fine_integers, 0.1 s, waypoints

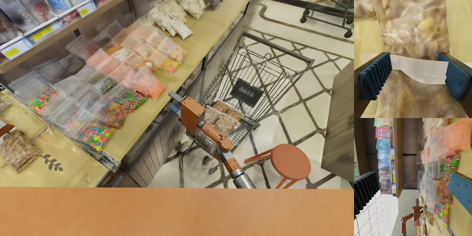R 517 24 215, 70 71 0, 1 0 -100, 88. L 405 837 79, 32 46 -82, 82 -57 0, 57. Base. Camera 63 0 802, 53 0 -85, 1 -100 0
51654,2391,21450,-14835,6002,-6176,8800,40502,83704,7938,-24475,-12869,-7600,5698,0,0,0

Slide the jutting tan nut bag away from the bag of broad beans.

51649,2342,21532,-14828,6005,-6168,8800,39855,82785,7771,-24523,-12753,-7459,5606,-2,-2,3
